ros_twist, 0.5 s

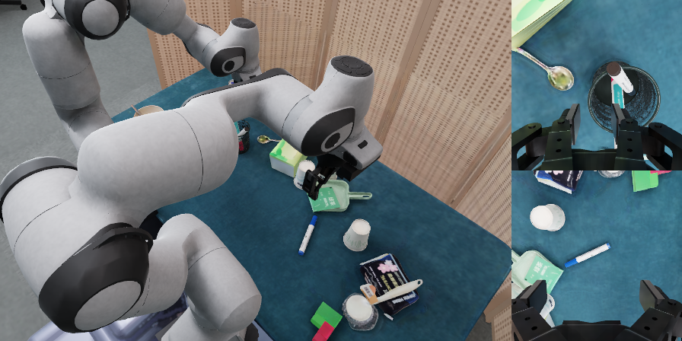R 336 -256 332, 3 -1 -100, -100 1 -3, 85. L 478 212 158, 0 0 -100, -96 28 0, 30. Camera -122 -538 1010, 41 48 -77, 76 -65 0

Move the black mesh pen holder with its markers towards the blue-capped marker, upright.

right_twist: {linear: {x: 0.000, y: 0.000, z: 0.000}, angular: {x: 0.00, y: 0.00, z: 0.00}}
right_gripper: {position: 0.085}
left_twist: {linear: {x: 0.001, y: -0.001, z: -0.020}, angular: {x: 0.00, y: 0.00, z: -0.01}}
left_gripper: {position: 0.030}
